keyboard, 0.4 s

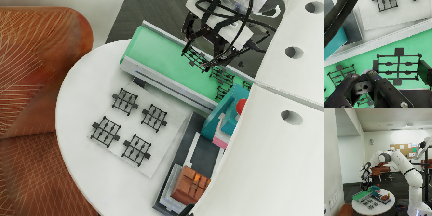R 337 574 725, 1 100 0, -82 0 57, 62. Camera 702, 30 69 66, 92 -40 0

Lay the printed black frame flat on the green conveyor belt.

> d11 f14 w39 q10 x41
